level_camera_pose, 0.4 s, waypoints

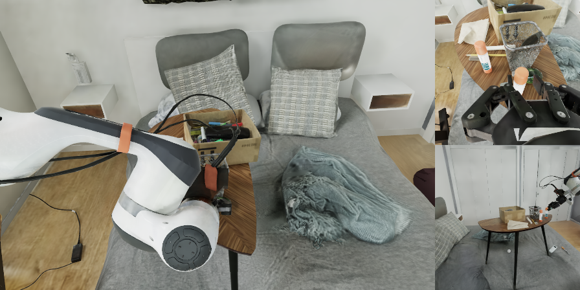R -34 563 545, 2 56 83, 100 2 -4, 44. Camera 652, 0 58 82, 100 0 0
R491641386502556583600502496044

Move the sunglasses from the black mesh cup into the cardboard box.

R491627387498566575600496507037
